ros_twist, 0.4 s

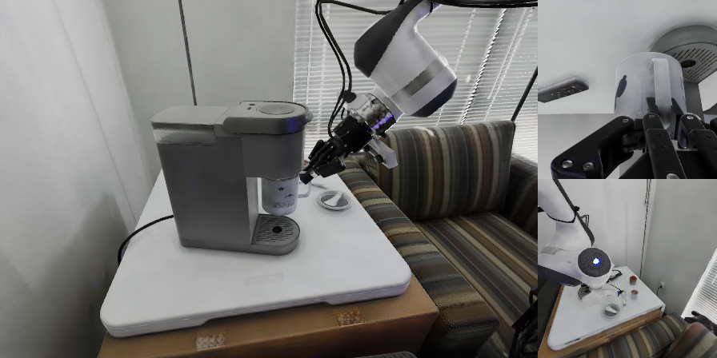R 659 58 128, 39 59 -70, -82 57 2, 15. Camera 323 472 432, 64 -57 -51, -67 -74 -1

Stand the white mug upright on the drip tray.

twist: {linear: {x: -0.028, y: 0.059, z: -0.006}, angular: {x: -0.01, y: 0.00, z: -0.01}}
gripper: {position: 0.000}
